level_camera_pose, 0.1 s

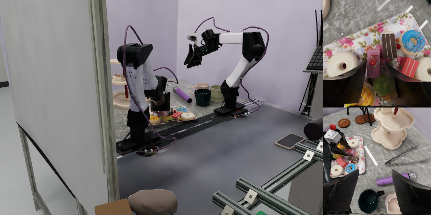R 143 336 1563, -93 34 -13, -14 0 99, 85. L 3 545 1349, 15 57 81, 99 -5 -14, 44. Camera 583, 0 36 93, 100 0 0
R536584641407534487486500599085 L501636587515557581599495486044

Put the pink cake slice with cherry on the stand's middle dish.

R536584641407534487486500599086 L499638586514557581599496486032
